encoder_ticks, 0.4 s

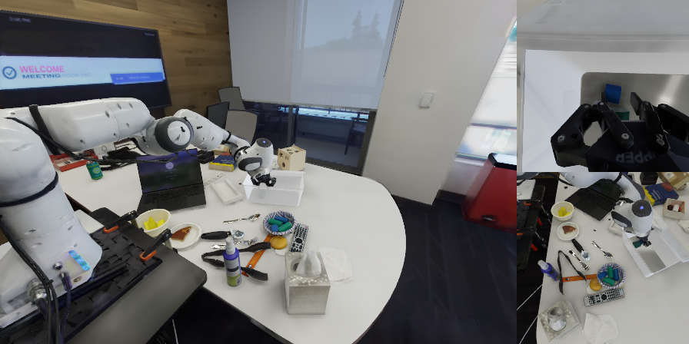R joints -3 88 -17 -43 49 140 120, 807 -117 36, 32 20 -92, 38 -92 -7, 46. Camera -55 -627 654, 75 47 -46, 52 -85 -2
2016,3051,1850,1553,2608,3645,3412,46

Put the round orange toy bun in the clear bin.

2047,2872,1847,1351,2614,3647,3374,46
